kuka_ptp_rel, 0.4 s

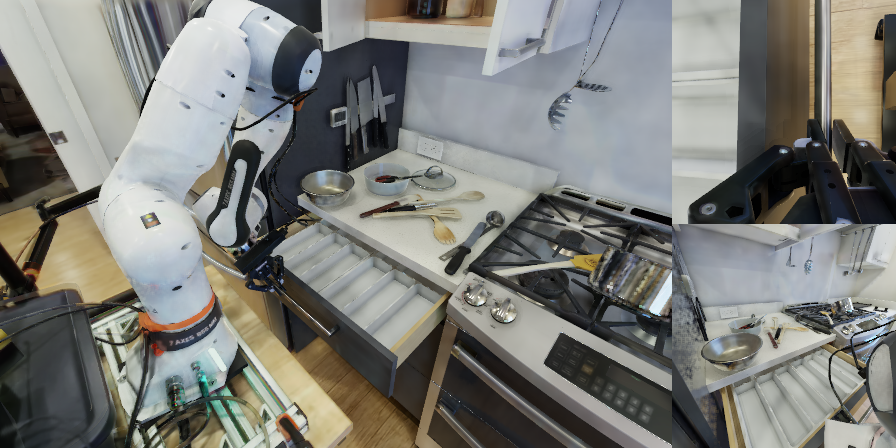R joints -3 37 36 -153 -101 130 38, 257 129 -73, 30 -40 -86, -95 -8 -30, 13. Camera -41 -505 637, 52 63 -58, 76 -64 -2

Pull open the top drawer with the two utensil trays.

PTP_REL {A1 -0.16, A2 0.00, A3 0.27, A4 -0.67, A5 0.85, A6 0.65, A7 -0.55}
GRIP(0.0)
